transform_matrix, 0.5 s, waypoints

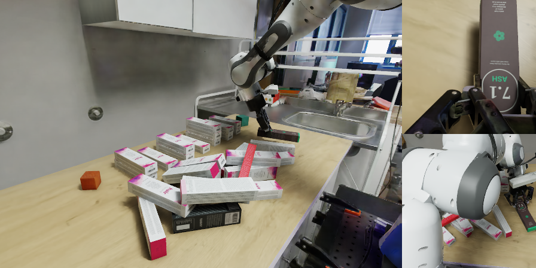R 486 -277 52, -47 -18 -87, -38 93 1, 43. Camera 135 569 365, 62 -70 -35, -75 -66 2
matrix: -0.800 -0.377 -0.467 0.486 -0.330 0.926 -0.181 -0.277 0.501 0.009 -0.865 0.052; gripper: 0.043

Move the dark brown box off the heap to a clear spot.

matrix: -0.779 -0.390 -0.491 0.491 -0.330 0.921 -0.208 -0.280 0.533 0.000 -0.846 0.021; gripper: 0.004
